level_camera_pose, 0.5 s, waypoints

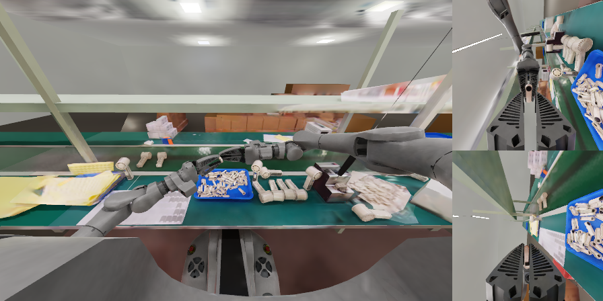R -20 339 537, -99 13 4, 13 99 5, 13. L -42 345 507, 81 -15 56, 11 99 11, 30. Base. Camera 601, 0 50 87, 100 0 0
R495585384401513504513599505013 L489586377581485556511599511030 B500500500

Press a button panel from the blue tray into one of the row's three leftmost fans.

R495585384401513504513599505000 L491586377582485556511599511000
